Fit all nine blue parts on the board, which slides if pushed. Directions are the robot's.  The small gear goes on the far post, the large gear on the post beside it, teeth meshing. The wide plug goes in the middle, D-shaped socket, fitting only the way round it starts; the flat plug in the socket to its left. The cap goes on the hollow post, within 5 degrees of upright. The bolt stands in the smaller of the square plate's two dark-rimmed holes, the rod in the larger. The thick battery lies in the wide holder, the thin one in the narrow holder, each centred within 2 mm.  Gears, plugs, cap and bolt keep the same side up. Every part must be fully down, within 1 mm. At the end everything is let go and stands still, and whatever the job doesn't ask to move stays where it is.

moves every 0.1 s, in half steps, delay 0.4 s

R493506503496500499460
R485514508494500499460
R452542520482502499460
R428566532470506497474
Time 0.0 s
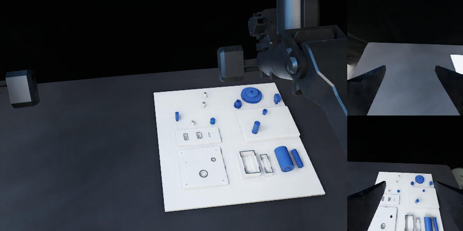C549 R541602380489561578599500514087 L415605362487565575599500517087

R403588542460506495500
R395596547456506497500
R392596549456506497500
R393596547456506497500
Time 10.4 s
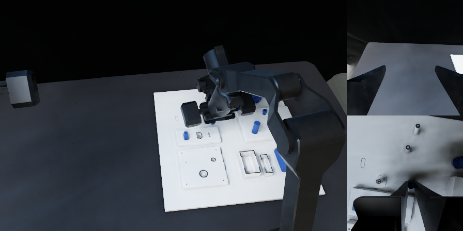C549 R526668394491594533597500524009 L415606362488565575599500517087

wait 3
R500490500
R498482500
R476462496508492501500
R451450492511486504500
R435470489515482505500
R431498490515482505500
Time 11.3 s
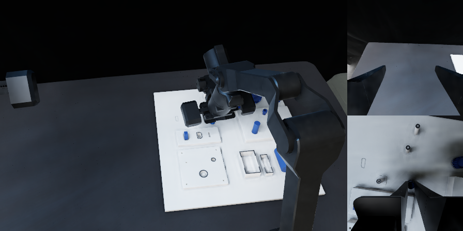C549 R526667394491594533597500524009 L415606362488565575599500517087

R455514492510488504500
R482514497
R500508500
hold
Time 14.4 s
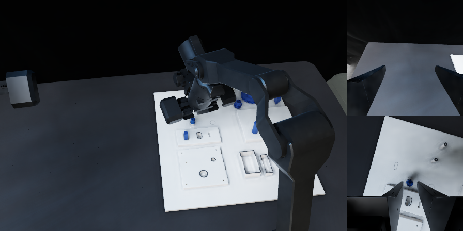C549 R513659392488594531593500536025 L415606362488565575599500517087

R612502560518530503500
R593506550516526503500
R574512539512520502500
R541510521506512501500
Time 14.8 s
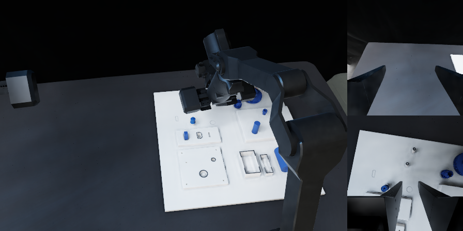C549 R528658400491591540597500522028 L415606362488565575599500517087

R517510509
R504506503
R502504502
hold
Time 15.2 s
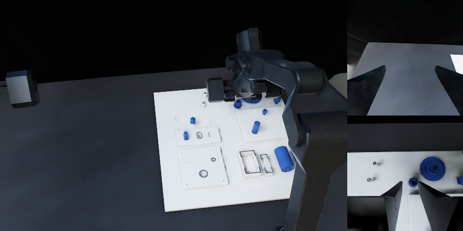C549 R545660409497587549600500506028 L415606362488565575599500517087

hold
hold
hold
R500502500
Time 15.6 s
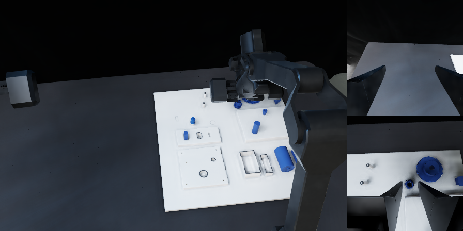C549 R546661409498587550600500505028 L415606362488565575599500517087

R500506500
R500512500
R500516500
R500514502
R500512500
R500508502
R500506500
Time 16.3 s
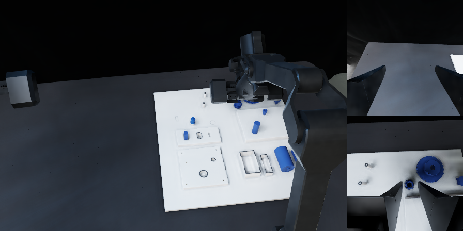C549 R546663409498587550600500505028 L415606362488565575599500517087

R500502500502500500480
R500502500502500500480
R500500500502500500492
hold
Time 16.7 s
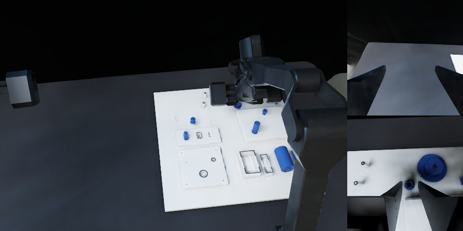C549 R546665409498587550600500505028 L415606362488565575599500517087

hold
hold
R500498502500500500506
hold
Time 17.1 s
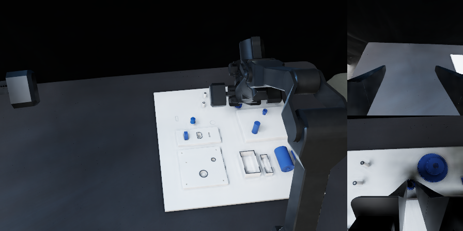C549 R546666409498586550600500505012 L415606362488565575599500517087

hold
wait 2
R500490500
R500482500
R479460506500494500500
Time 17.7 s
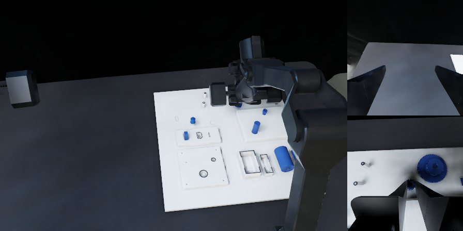C549 R546665410498586551600500505012 L415606362488565575599500516087

R459438515500490500500
R422446529500484500500
R394468539498478502500
R401506536498478500500
R422526527498484500500
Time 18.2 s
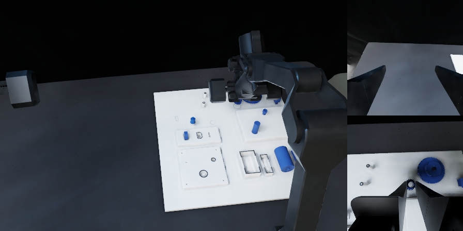C549 R544660410497586550600500507012 L415606362488565575599500516087

R461528514498492500500
R485520506
R500506502
hold
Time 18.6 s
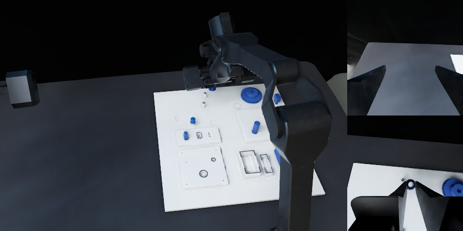C549 R526656417489587548598501520012 L415606362488565575599500516087

hold
hold
R498504500
R498506500502498498500
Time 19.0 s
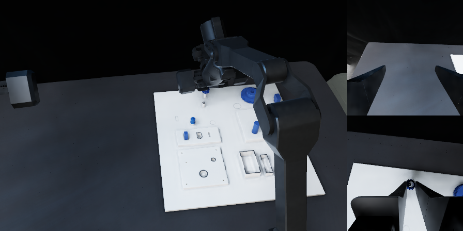C549 R523660418489587548598501522012 L415606362488565575599500516087

R500510498
R498510500
R498508500
R500510500
R500508500
R500508498
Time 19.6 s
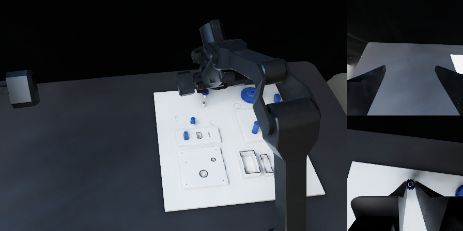C549 R522661418488587548597500523012 L415606362488565575599500516087

R500508500
R500512500
R500512500
R500510498
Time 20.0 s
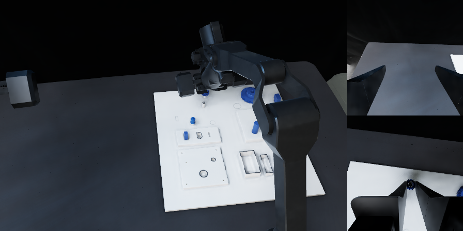C549 R523662418489587548597500523012 L415606362488565575599500516087

R500508498
R500508500
R500510500
R500510500
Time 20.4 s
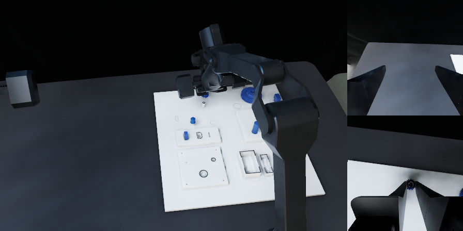C549 R523664418489587548597500523012 L415606362488565575599500516087

R500508498
R500504498
hold
hold
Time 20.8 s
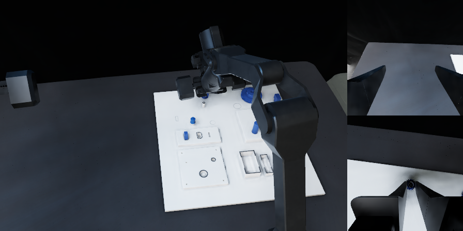C549 R522665418489587548597500523012 L415606362488565575599500516087

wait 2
R500500500500500500514
R500500500500500500514
R500492500500500500509
R500484500
R500476500
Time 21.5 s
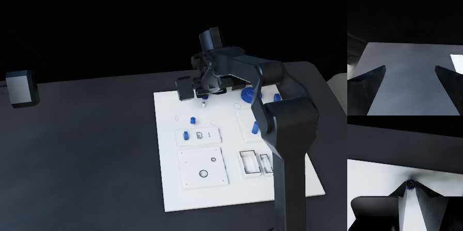C549 R523666418489587549597500523014 L415606362488565575599500516087

R500470502
R508482501500502500500
R518492501498504500500
R553500501496512499520
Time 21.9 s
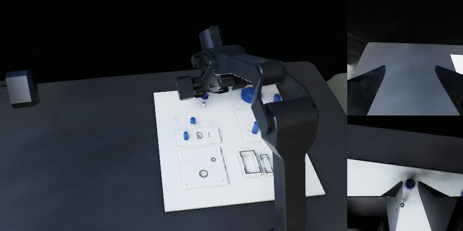C549 R523664418489587548597500523027 L415606362488565575599500516087

R585500500494520501520
R609500502494524501509
R617500502494526499500
R609498502494524499500
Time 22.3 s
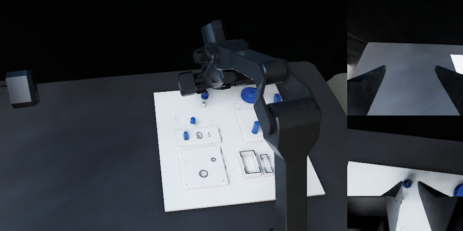C549 R525661418490587548598500521032 L415606362488565575599500516087

R599498501494522499500
R563498501496514499500
R534500502498508500500
R508500501
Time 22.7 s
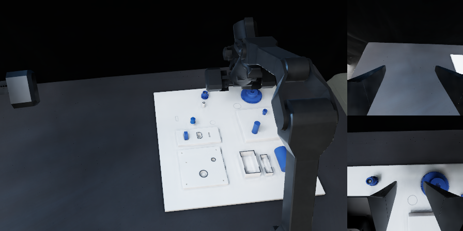C549 R546661419498589545600500505047 L415606362488565575599500516087

hold
hold
hold
hold
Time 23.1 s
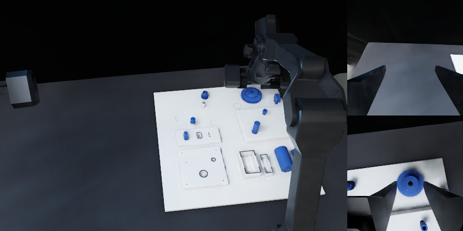C549 R558661419502590543600500496047 L415606362488565575599500516087

R500504500
R500508500
R500512502
R500516502
R500516502
R500516500
R500508500
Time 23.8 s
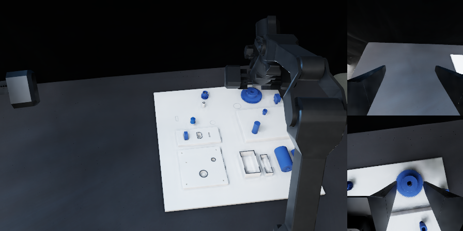C549 R558662419502590543600500495047 L415606362488565575599500516087

R500504500
R500502500500500500478
R500502500500500500478
R500500500500500500491
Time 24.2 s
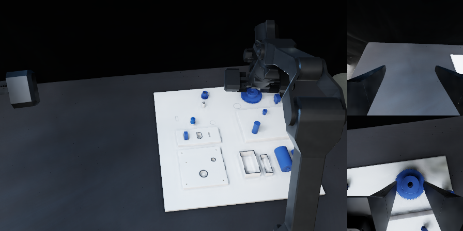C549 R558665419502590543600500496047 L415606362488565575599500516087

R500500500500500500495
R500500500500500500495
R500500500500500500495
R500500500500500500505
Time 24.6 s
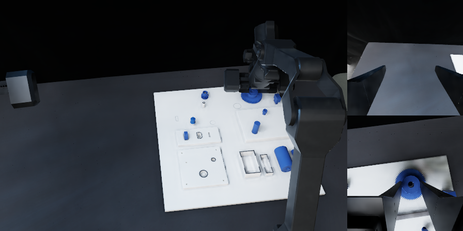C549 R558665419502590543600500496030 L415606362488565575599500516087

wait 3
R500492500
R500482500
R479460494500496500500
R458444487500490500500
R417458478500482500500
R390480469500478500500
R374502464500476500500
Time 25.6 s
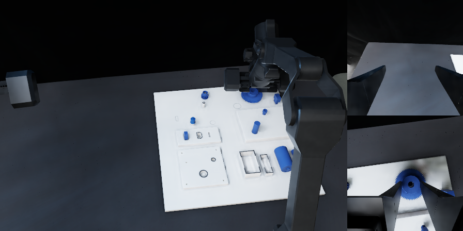C549 R557664419502591542600500496030 L415606362488565575599500516087

R377510463500476500500
R401514471500482500500
R424514479500486500500
R461510491500494498500
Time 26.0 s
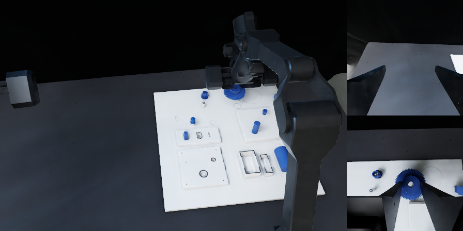C549 R536657413495591542599500511030 L415606362488565575599500516087

R484506497
hold
hold
hold
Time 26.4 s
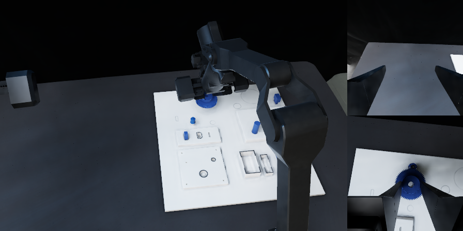C549 R520660408491591541598500522030 L415606362488565575599500516087

hold
R500502500
R500504500
R500506500
R500510498
R500512498
R500510500
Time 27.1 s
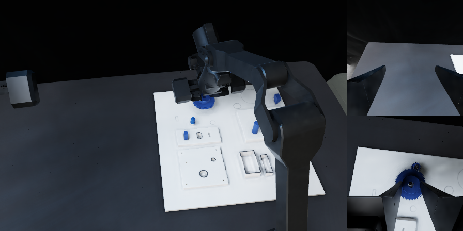C549 R521660408492591541598499521030 L415606362488565575599500516087

R500506500
R500506500
R500508500
R500512500
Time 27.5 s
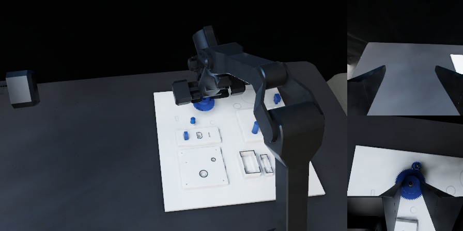C549 R521662408492591541598499521030 L415606362488565575599500516087

R502510500
R500506500
R500506500
R500508500
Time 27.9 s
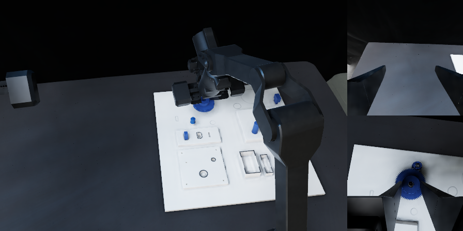C549 R521663408492591541598499521030 L415606362488565575599500516087

R500510500
R500510500
R500506500
R500504498
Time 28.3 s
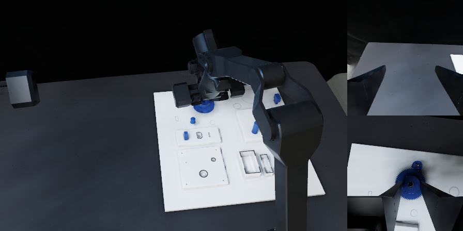C549 R521665409492591541598499521030 L415606362488565575599500516087

R502504498
R500504498
hold
R500504498
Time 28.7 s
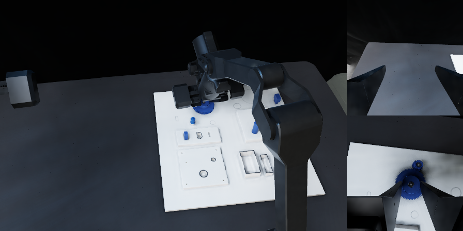C549 R521665409492591541598499521030 L415606362488565575599500516087

R500504498
R500502500500498500514
R500502498498498500514
R498492498498500500508
R500476502
R500466502
R500462500
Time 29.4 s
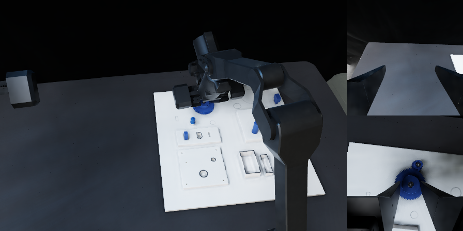C549 R521666409492591541598499521040 L415606362488565575599500516087

R514474500
R528490503
R572496508498502500482
R602498509496502499482
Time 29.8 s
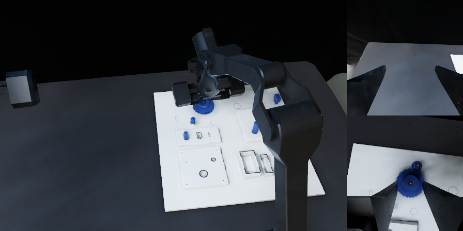C549 R521662408492591540598499521043 L415606362488565575599500516087

R624496509496504499495
R626496509496504499506
R628496512496504499500
R630498512496502499500
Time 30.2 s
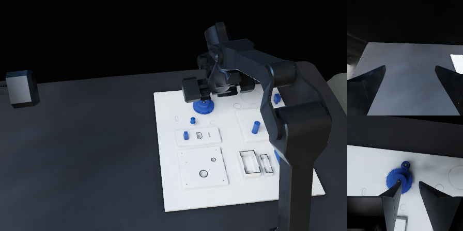C549 R530660409493592539598499520025 L415606362488565575599500516087

R622498511496502499500
R610498509496502499500
R572498504
R540496503
